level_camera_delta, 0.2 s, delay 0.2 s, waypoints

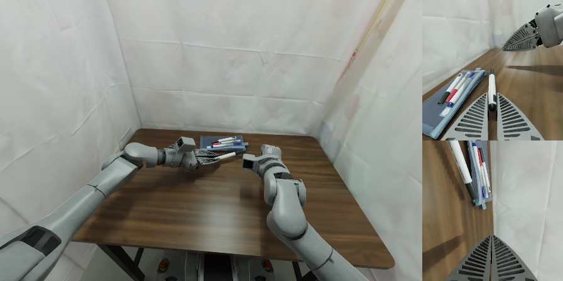R 227 481 553, 16 38 91, 6 -93 37, 0. L 24 529 539, 83 40 38, 35 16 -92, 16. Base. Camera 567, 0 62 78, 100 0 0

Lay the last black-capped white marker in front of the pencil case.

R501500501500499500500 L505503503506523503485 B500500500
